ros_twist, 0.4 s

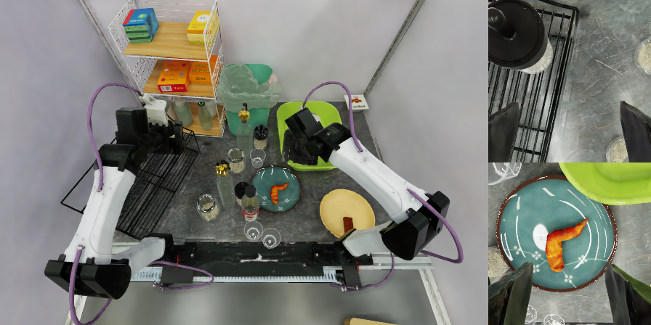R 280 -138 200, 51 5 -86, -8 -99 -10, 59. L 312 267 270, 78 -15 -61, -17 -99 2, 82. Camera -114 17 859, 50 2 -86, 0 -100 -2

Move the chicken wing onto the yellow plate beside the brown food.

right_twist: {linear: {x: -0.057, y: 0.048, z: -0.083}, angular: {x: 0.03, y: 0.28, z: -0.05}}
right_gripper: {position: 0.058}
left_twist: {linear: {x: -0.012, y: -0.055, z: 0.020}, angular: {x: 0.03, y: -0.02, z: -0.17}}
left_gripper: {position: 0.083}
